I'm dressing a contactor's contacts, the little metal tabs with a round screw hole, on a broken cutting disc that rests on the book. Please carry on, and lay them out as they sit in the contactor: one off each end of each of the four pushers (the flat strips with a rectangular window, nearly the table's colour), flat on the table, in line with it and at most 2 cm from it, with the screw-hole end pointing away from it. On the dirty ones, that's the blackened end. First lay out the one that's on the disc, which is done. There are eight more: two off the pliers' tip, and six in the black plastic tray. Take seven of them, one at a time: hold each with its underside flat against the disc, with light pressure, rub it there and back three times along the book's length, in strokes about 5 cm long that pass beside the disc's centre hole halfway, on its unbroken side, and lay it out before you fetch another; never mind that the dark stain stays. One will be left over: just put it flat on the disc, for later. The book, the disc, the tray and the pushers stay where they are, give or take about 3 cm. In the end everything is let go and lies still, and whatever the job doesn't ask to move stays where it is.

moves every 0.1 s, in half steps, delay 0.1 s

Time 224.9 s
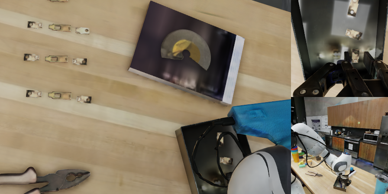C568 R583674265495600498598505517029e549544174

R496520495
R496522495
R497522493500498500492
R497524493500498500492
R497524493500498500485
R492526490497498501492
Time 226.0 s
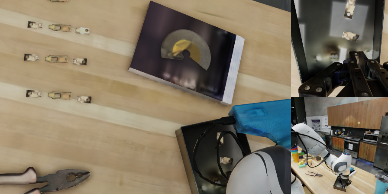C568 R584674266496600500598504517013e549544175

R491524488498496503487
R491524488498496503488
R491524488
R491524488498496503490
R491524488498496503490
R491524488496496502490
R489524487496496502490
R489524487496496502490
R491524488496496502490
R489524487496496502490
R489526487496496502490
R489528487496496502490
R500500500500500500490
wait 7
R500482500500498500490
R500462500500496500490
R492426521500480500490
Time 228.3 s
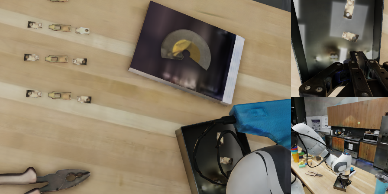C568 R585674266496600500599504516011e548544175

R485392537500464500490
R468400586501442498490
R454422624499426497490
R441458654499412497490
R440490671495404497490
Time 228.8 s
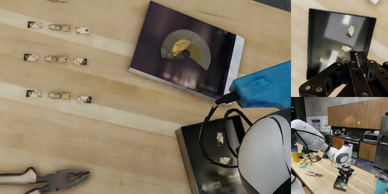C568 R580659279497600503591501541011e548544176

R446512682493402496490
R453520686491400495490
R459522683492408493490
R463520676492414493490
R474528642492434493490
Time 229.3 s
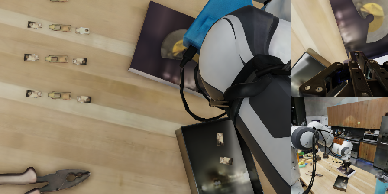C568 R568659311497600503553499585011e552547199

R483534611492448493490
R497540568493466491490
R505540535493478491490
R509530512495486492490
R509522505497490493490
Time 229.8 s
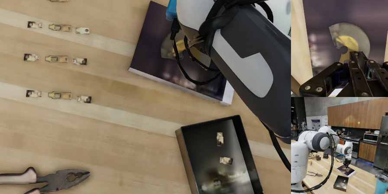C568 R563666328496600501532500595011e555554217

R510514503498492492490
R510512503498492492490
R510514503498492492490
R510516503500492493490
R510516503500492493490
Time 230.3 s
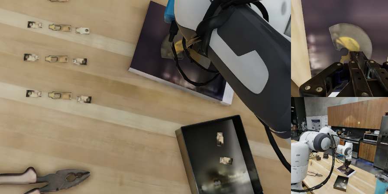C568 R563668328496600500531501595011e555555218

R510516503500492493490
R511514502498492492490
R513514501498492492490
R519512500498492492490
R524510498500492493490
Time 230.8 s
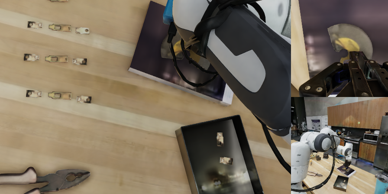C568 R563669328496600500531501595011e555555219

R531510495501492491490
R539510493500492493490
R538510490498492492490
R535510488498492492490
R528510489498494492490
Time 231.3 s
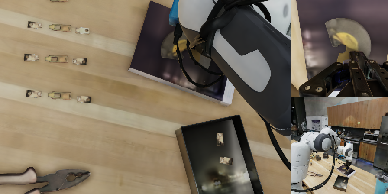C568 R566669328496600501531500595011e556555219

R522510490498494492490
R520510491498492492490
R518510490498492492490
R517510491498492492490
R517510491498492492490
R514508492499494495490
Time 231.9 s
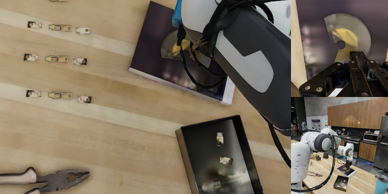C568 R568669328498600501529500596011e556555219

R510508492
R504508493
R501508494
R500508493
R500508493
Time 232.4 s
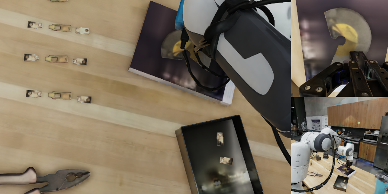C568 R569670328499600501528500596011e556555219

R493508496
R486508496
R480508498
R475508499
R469508500
R467508501
R464512502
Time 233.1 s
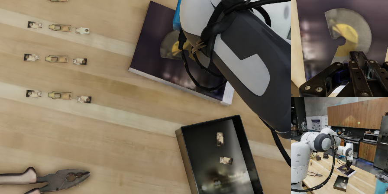C568 R568670328500600501526499597011e556555219

R464510502
R469510500496506502490
R475510499496506502490
R479510499496506502490
R481510500496506502490
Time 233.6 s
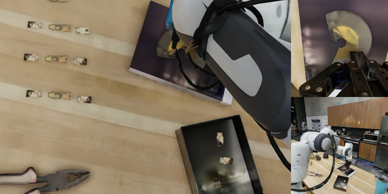C568 R566670328500600501525499597011e555555219

R500500500500500500490
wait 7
R510504494
R520508491497500501490
R529508490497508501490
R535508488497516501490
R524508491497562501490
R511508493497564501490
R493508496497596501490
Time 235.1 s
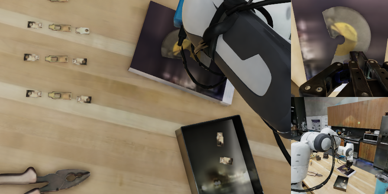C568 R570670328500600501537499593011e556555219

R488508497498576503490
R483508497498604503490
R480508498498628503490
R472508500498556503490
R463508499497474505490
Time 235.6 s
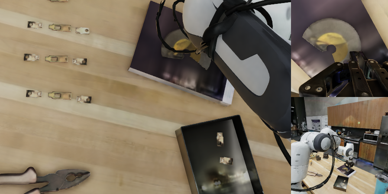C568 R571670328502600501581498558011e555555219

R466508498497446505490
R459508499497408505490
R454508499495384504490
R460508497495402504490
R458508496496390502490
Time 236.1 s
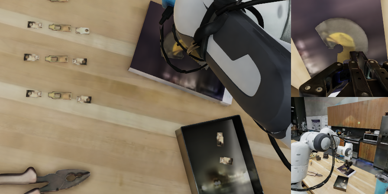C568 R567670328501600501548499588011e554555219

R459508494496378502490
R466508494496400502490
R467508492496388502490
R469508493497378501490
R472508493497398501490
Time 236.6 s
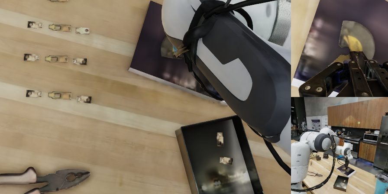C568 R562670329501600500479500598011e555555219

R475508492499386502490
R475508492498378503490
R479508492498398503490
R480508490499390502490e498498499
R484508493499420502490e497498498
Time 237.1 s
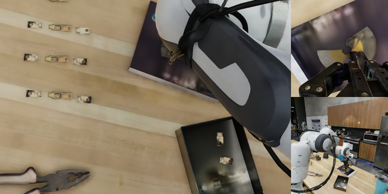C568 R559670328501600500419500558011e556555219

R482508492499400502490
R482508492499424502490
R479508492499404502490
R477508491499426502490
R477508491499404502490
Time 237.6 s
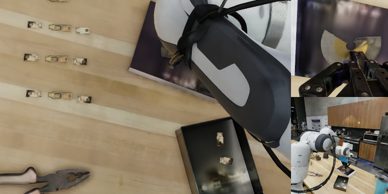C568 R559670329501600500400501504011e556555219

R482508492499428502490
R480508490497406501490
R484508493497428501490
R481508493496400502490
R484508493498426503490
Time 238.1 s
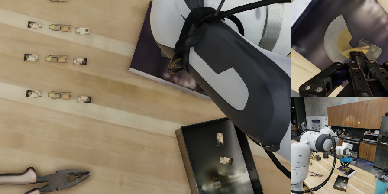C568 R557670328502600501413502451011e557555218

R485508494498450503490
R490508494498478503490
R489508496498492503490
R489508496
R489508496
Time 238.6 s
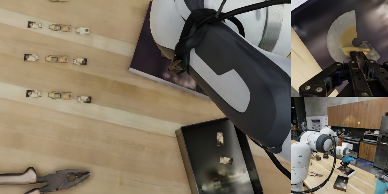C568 R556670328501600501429502430011e557555218

R489508496
R491508495
R491508495
R493508496
R493508496
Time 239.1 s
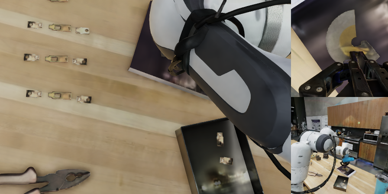C568 R556670328501600501429501429011e557555218

R498510496497550501490
R502512497499594502490
R503512495499594502490
R508512495499618502490
R509512493499628502490
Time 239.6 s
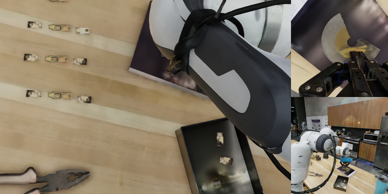C568 R556670328501600501407501463011e557555218

R507512492496610502490
R507512492498624503490
R507512492498632503490
R504512493497612505490
R507512492497626505490
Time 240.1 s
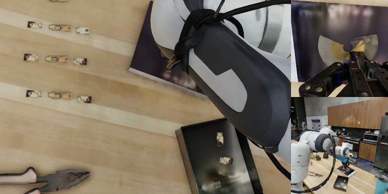C568 R558670328502600501405502530011e556555218

R509512493499634506490
R506512494497614505490
R510512494497624505490
R515512495497634505490
R512512495497612505490
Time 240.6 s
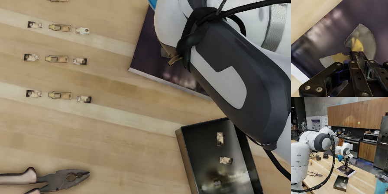C568 R561670328502600501458500591011e555555218

R519512495497622505490
R525512494497638505490
R531512495497654505490
R524512495497620505490
R525512496497626505490
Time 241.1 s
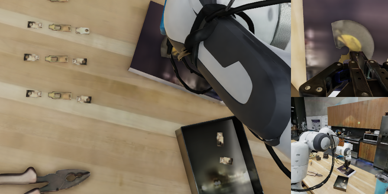C568 R565670328502600502536498593011e554555218

R518512497496590507490
R511512497497562505490
R503512499495532504490
R498512499495518504490
R496512500495512504490
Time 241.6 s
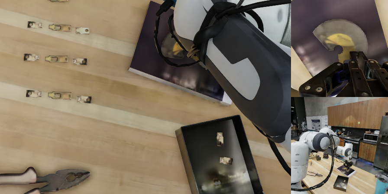C568 R568670328502600502566497575011e554555218

R496512500495510504490
R494512499495510504490
R494512499495508504490
R479512504495458504490
R465512507493408503490
R451512508493366503490
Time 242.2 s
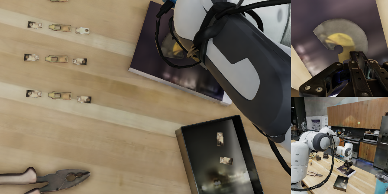C568 R568670328502600502553498585011e554555218

R440512506493346503490
R443512506495344501490
R459512503495384501490
R464512502496382500490
R472512500496376500490
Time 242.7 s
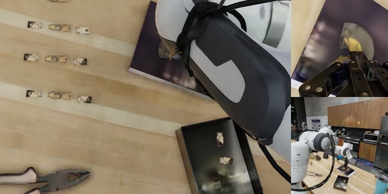C568 R559670328501600501467499594011e554555219

R477512500496400500490
R479512499496390500490
R480512498496380500490
R484512500497400501490
R485512498497388501490
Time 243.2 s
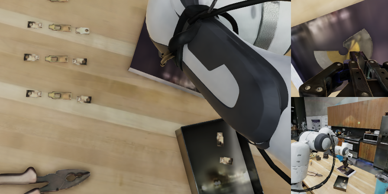C568 R556670329501600501415500552011e554555219

R488512497497422501490
R489512498497450501490
R494512499497478501490
R494512499497492501490
R494512499
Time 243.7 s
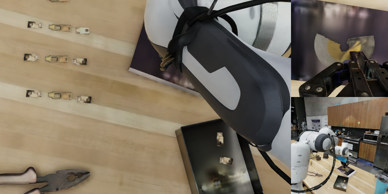C568 R555670328501600501401501515011e555555218

R494512499
R494512499
R494512499
R500512500497544501490
R504512500499590502490
R512512500498630503490
R518512501498648503490
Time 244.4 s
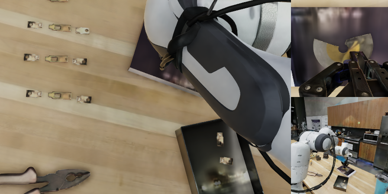C568 R555670328501600501407500537011e555555218

R525512501498654503490
R530512501498658503490
R539512500498658503490
R544512500497660505490
R549512499497660505490
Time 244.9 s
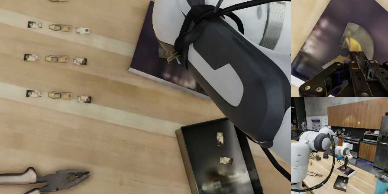C568 R560670329502600502477499597011e554555219

R552512498497660505490
R536512498497614505490
R519512500497566505490
R503512502495532504490
R498512503495518504490
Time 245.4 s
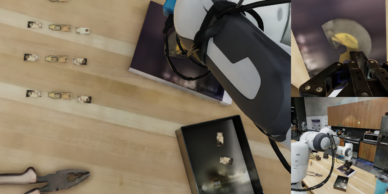C568 R568670328502600502549498587011e554555219

R496512502495512504490
R496512502495510504490
R496512502495510504490
R496512502495510504490
R479512504495460504490
R465512505495412504490
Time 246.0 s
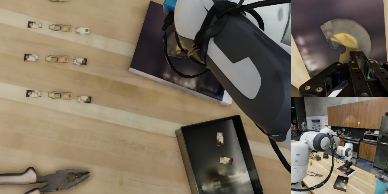C568 R568670328502600502549498587011e554555219

R453512505493370503490
R445512502493352503490
R448512502495346501490
R456512500496342500490
R464512497496342500490
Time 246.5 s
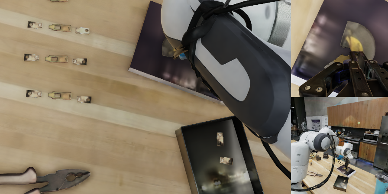C568 R561670329501600501458499591011e554555219

R472512497496346500490
R480512498497388501490
R483512497497386501490
R483512497497374501490
R482512499497360501490
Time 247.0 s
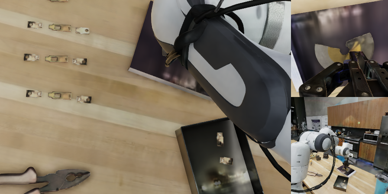C568 R558670329501600501406500535011e555555219

R484512500497392501490
R484512500497388501490
R487512499497424501490
R488512500497452501490
R493512500497480501490
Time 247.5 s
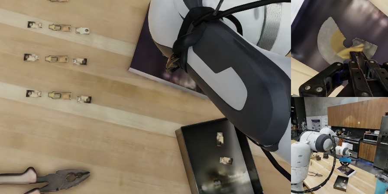C568 R556670328500600501406501466011e556555218

R494512499497492501490
R496512500
R496512500
R496512500
R496512500
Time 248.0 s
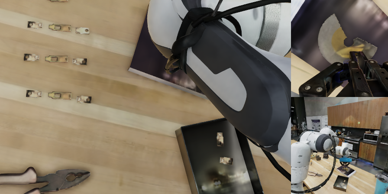C568 R556670328501600501408501460011e556555218

R499512502497544501490
R502512504499590502490
R505512503499628502490
R510512503499644502490
R511512504499650502490
R511512504498654503490
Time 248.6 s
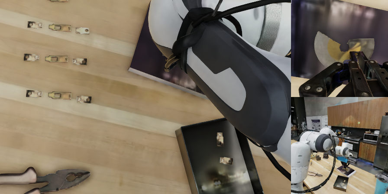C568 R557670328501600501402501519011e556555218

R514512504498656503490
R519512504499656506490
R523512504499656506490
R528512503499656506490
R533512503497656505490
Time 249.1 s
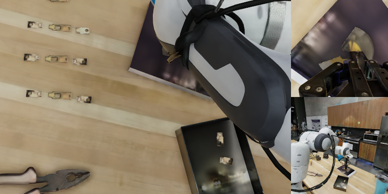C568 R560670329502600501460499592011e554555219

R536512503497658505490
R538512502497658505490
R538512502497656505490
R526512504497612505490
R513512505495566504490
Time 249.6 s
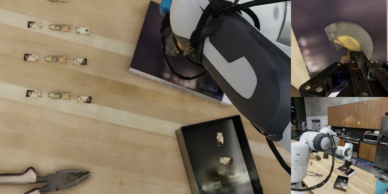C568 R567670328502600502552498585011e554555219

R501512505495532504490
R497512505495518504490
R496512507495512504490
R496512507495510504490
R496512507495510504490
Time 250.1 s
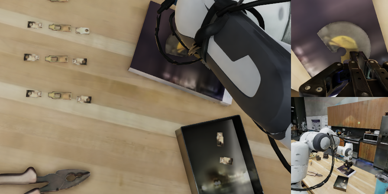C568 R569670328502600502566497575011e554555219

R496512507495510504490
R480512507495458504490
R465512507495408504490
R451512508493366503490
R442512507493346503490
R443512506495344501490
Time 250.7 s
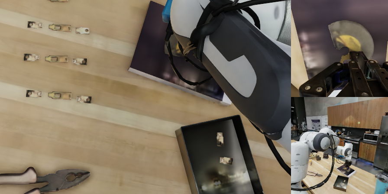C568 R566670329501600502527498596011e554555219

R459512503495384501490
R464512502496380500490
R471512502496374500490
R477512500496398500490
R478512498497388501490
